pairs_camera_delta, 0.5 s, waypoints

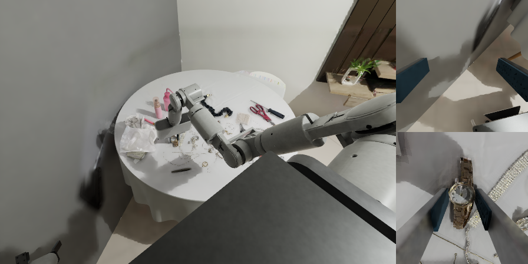R -119 35 927, -13 44 89, 90 -32 29, 35. L -552 427 668, -32 0 95, 89 -34 30, 94. Base. Head -38 47. Camera 719, 0 -68 -73

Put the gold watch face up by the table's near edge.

R: position x=-1 y=-32 z=-31 rotation rx=+0.1 ry=+0.1 rz=+0.7 grip=-9 | L: position x=+0 y=+0 z=+0
